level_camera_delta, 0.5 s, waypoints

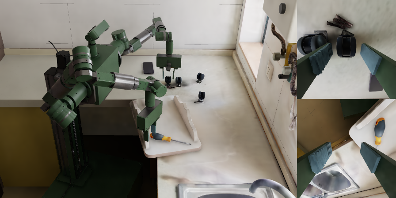R 6 1058 1256, 0 100 0, 51 0 86, 59. L 128 1169 1965, 0 100 0, -100 0 9, 57. Camera 1226, 0 56 83, 100 0 0

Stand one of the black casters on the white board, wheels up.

R500500500500500500499 L499518500500500500457
